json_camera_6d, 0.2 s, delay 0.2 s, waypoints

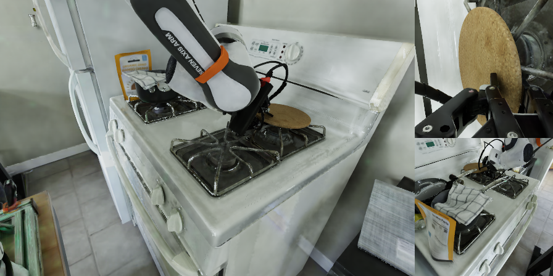R 183 -62 636, 77 25 59, -48 84 26, 26. Camera 340, 2 -84 -54
{"arm": {"position": [0.183, -0.062, 0.636], "rotation": [0.432, 0.485, -0.760, -0.476, 0.839, 0.264], "gripper": 0.026}}

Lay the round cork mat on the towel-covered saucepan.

{"arm": {"position": [0.173, -0.134, 0.588], "rotation": [0.424, 0.487, -0.763, -0.359, 0.865, 0.352], "gripper": 0.000}}
